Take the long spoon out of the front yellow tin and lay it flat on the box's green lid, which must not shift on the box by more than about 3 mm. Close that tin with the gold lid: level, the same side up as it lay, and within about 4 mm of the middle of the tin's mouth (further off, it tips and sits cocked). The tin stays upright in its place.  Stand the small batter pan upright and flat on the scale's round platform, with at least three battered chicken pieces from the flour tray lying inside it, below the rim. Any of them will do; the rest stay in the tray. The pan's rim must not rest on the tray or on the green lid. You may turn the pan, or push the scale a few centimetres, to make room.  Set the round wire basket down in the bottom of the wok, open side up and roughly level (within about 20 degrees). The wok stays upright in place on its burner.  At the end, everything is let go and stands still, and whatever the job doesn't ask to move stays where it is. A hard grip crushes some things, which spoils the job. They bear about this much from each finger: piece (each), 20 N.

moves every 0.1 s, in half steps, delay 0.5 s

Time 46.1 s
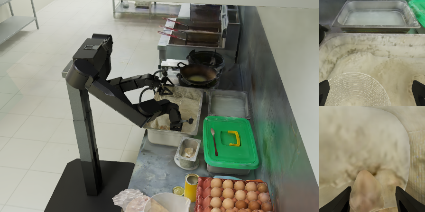C534 R533803618516595472484475405052e484727582 L528767697592537488487502401099e413776723

R497502508502500500495
R497500506502500500495
R496500504500498502495
R496500502500498502495
R498500500500500500495
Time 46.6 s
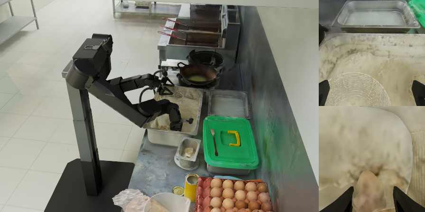C534 R533803619517595473484475404045e483727582 L528767697592537488487502401099e413776723

R500498500500500500495
R500500498500500500495
R500500496500500500495
R500500496500500500495
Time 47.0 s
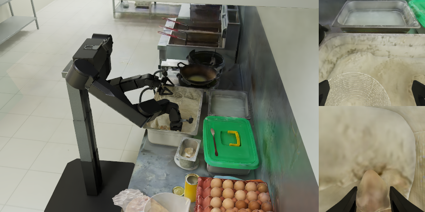C534 R533803620517595474485476404037e483728583 L528767697592537488487502401099e413776723

R500500500500500500495
R500498500500500500495
R502486498500500500495
R504472500500500500508
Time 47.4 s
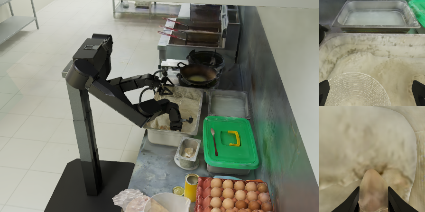C534 R533803620517595474485476404030e483728583 L528767697592537488487502401099e413776723

R510456499
R522442496
R525418493501500492500
R519404494501502494500
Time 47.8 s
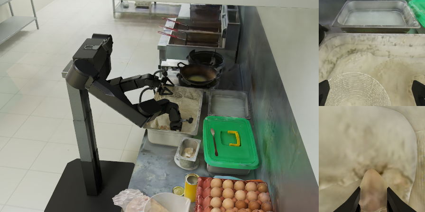C534 R533803620516595474485476404028e483727583 L528767697592537488487502401099e413776723

R517390486503500494500
R520378478505500491500
R527400437511504491500
R533426400513508493500
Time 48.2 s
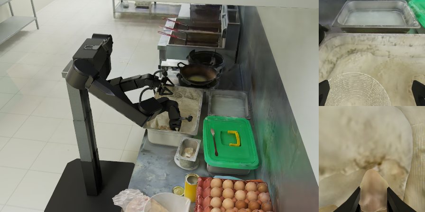C534 R531799621514596475485477404028e485724581 L528767697592537488487502401099e413776723

R536460365515514494500
R541474357515514492500
R539486359517516494500e446488409
R531502360516516498500e448494425
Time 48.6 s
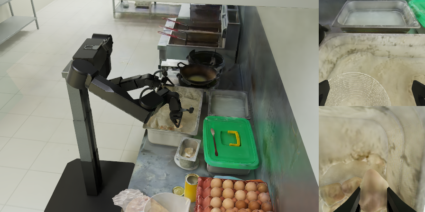C534 R532781618516596478483480403028e486714573 L528767697592537488487502401099e413776723

R529514374510516499500
R525526399508516497500
R510550447506510499500
R502564480502506502500
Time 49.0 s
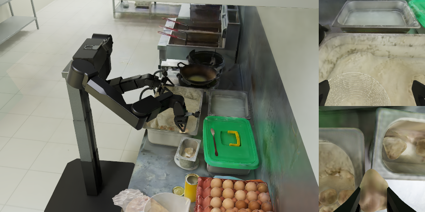C534 R539774595519597488479492403028e478709554 L528767697592537488487502401099e413776723

R499562494
R504556504
R507536507
R504526504
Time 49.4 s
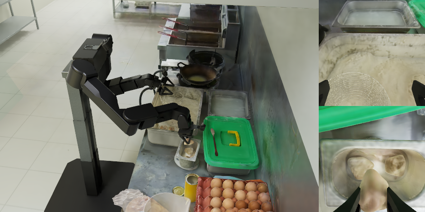C534 R544778575520598493472499404028e471710545 L528767697592537488487502401099e413776723

R506512501
R506502503
R507498505504502500514
R507498505504502500509
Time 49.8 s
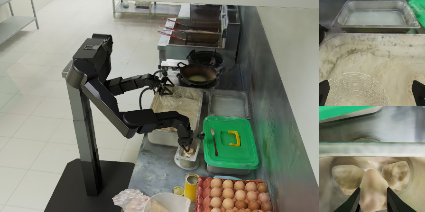C534 R543789573519598493471498404028e470716547 L528767697592537488487502401099e413776723

R506498503
R504500504
R505498506
R502498504
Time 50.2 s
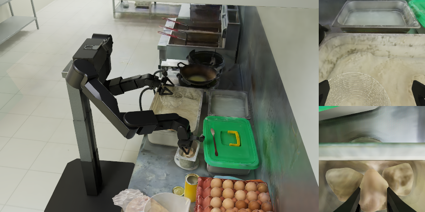C534 R543792572519598493471498404030e470718548 L528767697592537488487502401099e413776723

hold
hold
hold
R502484498
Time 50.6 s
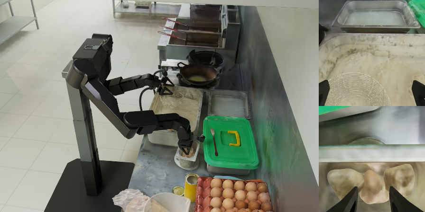C534 R544792573519598493470499405037e470718548 L528767697592537488487502401099e413776723

R502468500
R504442498
R510414497
R501404474494498483500
R488414459489498475500
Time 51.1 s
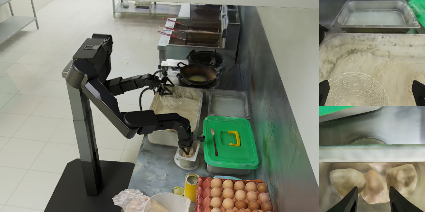C534 R544792573518598494470500405037e470718548 L528767697592537488487502401099e413776723

R450452429484500462514
R430476409480502448514
R397512400481500450520
R391526399481500454512e335548427
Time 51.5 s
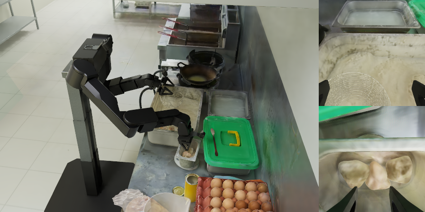C534 R543784574518598495469501405037e469715545 L528767697592537488487502401099e413776723

R401526406485500457518e345540446
R408534407488502461512
R434560409489504471514
R460580412489504477508
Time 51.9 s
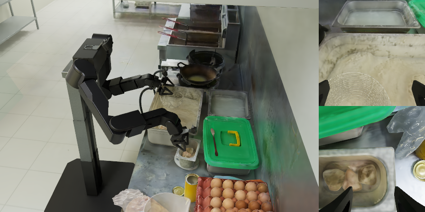C534 R536775558548586483466500406052e453714531 L528767697592537488487502401099e413776723

R502590427493506489506
R520598444496506500500
R531566472
R526534479
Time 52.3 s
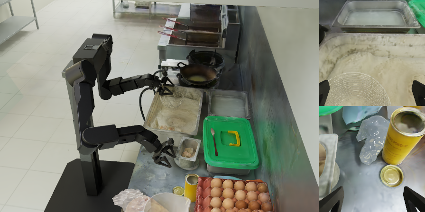C534 R519781539572564474466500406073e426722521 L528767697592537488487502401099e413776723

R520500484e509510509
R515490486e502504504
R510492501
R504496504
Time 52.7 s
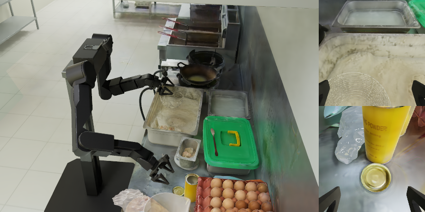C534 R519798529577558472465501406080e421728523 L528767697592537488487502401099e413776723

R504496502
R504496502
R502496502
R502496502
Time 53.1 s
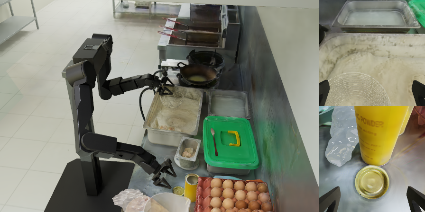C534 R521801526577557470464500407080e423731525 L528767697592537488487502401099e413776723

R502498502
hold
hold
R512512499
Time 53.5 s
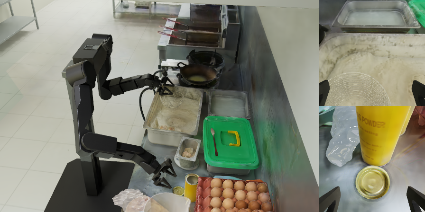C534 R522800526577557470464500407080e424731526 L528767697592537488487502401099e413776723

R521528494
R536546484
R548552475
R533548472
R516540476496506502500
R502526480
R504518485
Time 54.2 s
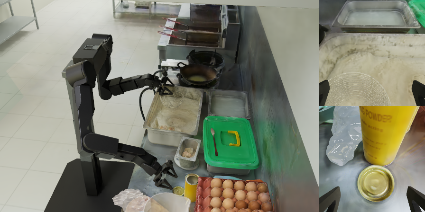C534 R524804527578557472465501406080e426734528 L528767697592537488487502401099e413776723

R507508493498500500495
R506502495500500500495
R506496495500500500494
R504496496
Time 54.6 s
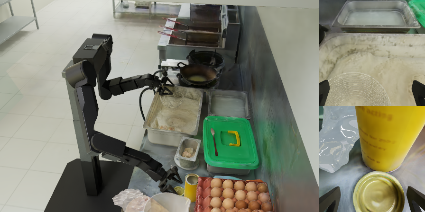C534 R530813525577556471464501407080e432738533 L528767697592537488487502401099e413776723

R506494495498500498492
R506494495498500498492
R504496496500500500492
R502498498500500500492
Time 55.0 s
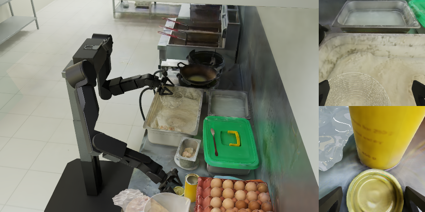C534 R530815524577557470463500407074e433739534 L528767697592537488487502401099e413776723

R502498498500500500495
R500498498500500500492
R500498498500500500495
R500498498500500500495
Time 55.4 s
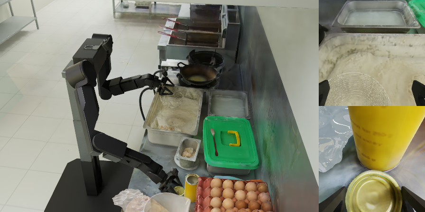C534 R530815523577556470464500407065e434739534 L528767697592537488487502401099e413776723

R500498500500500500495
R492484503500500500506
R483470508
R470434519500502498500
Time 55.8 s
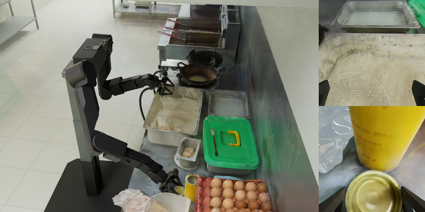C534 R530814523577556470464500407064e434739534 L528767697592537488487502401099e413776723

R455416527502508500500
R469394550506516499500
R498372559506524497500
R529362567507528493500
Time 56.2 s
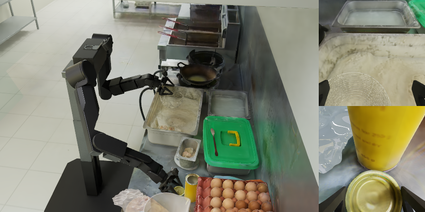C534 R530813523577556469463499407064e433738533 L528767697592537488487502401099e413776723

R553352563505530489500e569498525
R561390542503524490500e571500529
R555440524505516493500
R533484486502512500500
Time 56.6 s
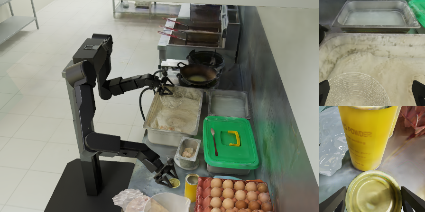C534 R523797524569558457450495413064e428733528 L528767697592537488487502401099e413776723

R522504465498506500500
R503516474
R497514490
R498508500
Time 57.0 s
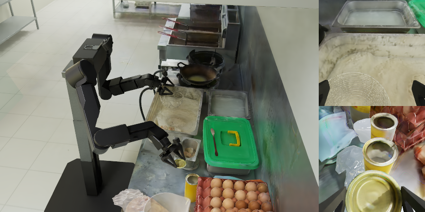C534 R531772532562556445434500425064e438731530 L528767697592537488487502401099e413776723

R498508500
R498508502
R496508502
R496508502
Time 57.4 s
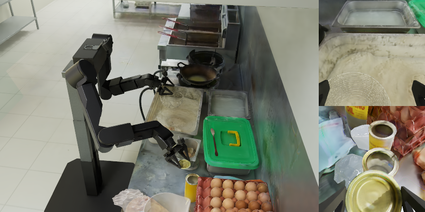C534 R535771528560555442431499428064e442730532 L528767697592537488487502401099e413776723

R496506502
R496506502
R496508502
R496506502
R496506500
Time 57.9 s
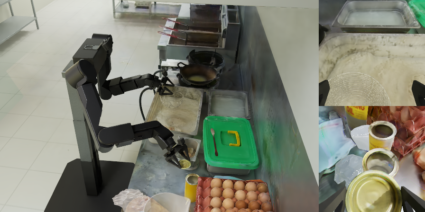C534 R535771528560555442431499428064e442730532 L528767697592537488487502401099e413776723

hold
hold
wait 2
R510506485
R521510470
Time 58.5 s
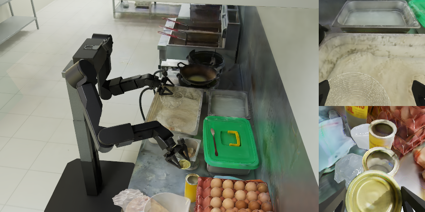C534 R535772528560556442431500428064e442730532 L528767697592537488487502401099e413776723

R534518440
R544516423
R540510427498508498500
R536500438498508498500
R524504465
R514504480
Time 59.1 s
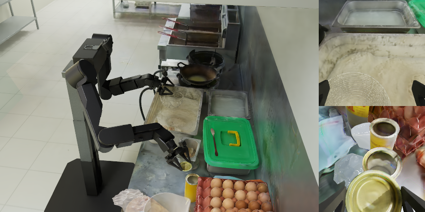C534 R537775526560557444432500426064e442731532 L528767697592537488487502401099e413776723

R509500493
R506500497
R504498498
R504498498
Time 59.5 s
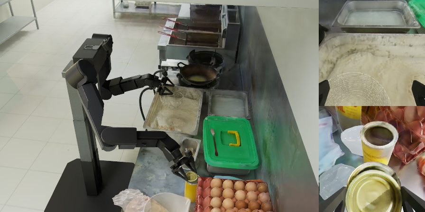C534 R543780515559557443431499428064e445731534 L528767697592537488487502401099e413776723

R506498497500500500514
R506498497500500500508
R504500500500500500513
R504500504502500500507
